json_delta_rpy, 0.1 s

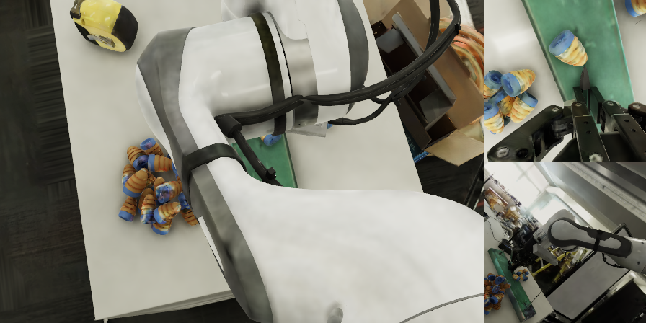R 729 101 36, 0 -1 -100, 22 98 -1, 13. Camera 462 148 700, 26 -2 -97, -8 -100 0

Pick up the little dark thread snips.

{"arm": {"position": {"x": 1.7, "y": 1.0, "z": -1.7}, "rotation": {"roll": 0.4, "pitch": 0.3, "yaw": 0.0}, "grip": 0.32}}
